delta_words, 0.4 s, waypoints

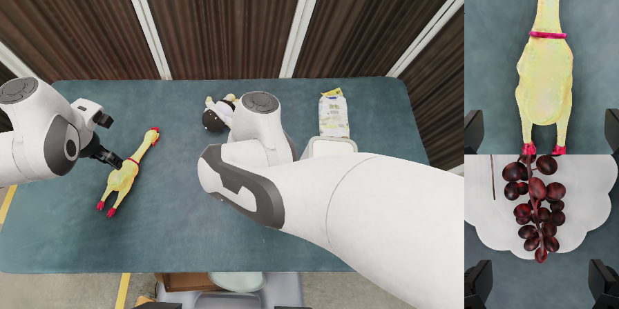R 1 722 223, -14 98 -16, 72 -1 -70, 68. L -367 689 272, 0 100 0, 92 0 -39, 85. Camera 845, -1 92 39, 100 1 0

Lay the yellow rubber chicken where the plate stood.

done
